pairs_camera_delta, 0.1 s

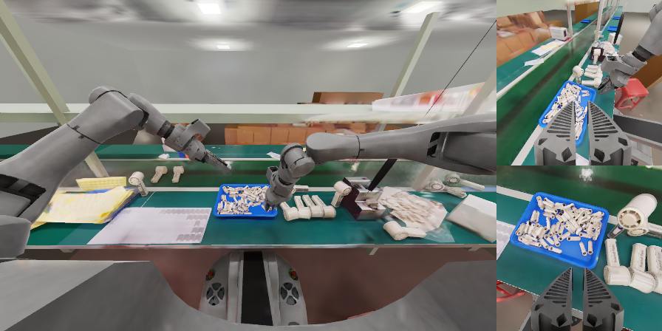R 102 200 656, -11 65 75, 95 -15 27, 25. L -100 5 595, 66 48 58, 38 46 -80, 30. Base. Camera 601, 0 -87 -50

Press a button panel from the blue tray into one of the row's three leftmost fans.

R: position x=+0 y=+0 z=+0 grip=+1 | L: position x=+0 y=+0 z=+0 rotation rx=+0.1 ry=-0.1 rz=+0.0 | base forward=+9 left=+0 turn_left=+0.0
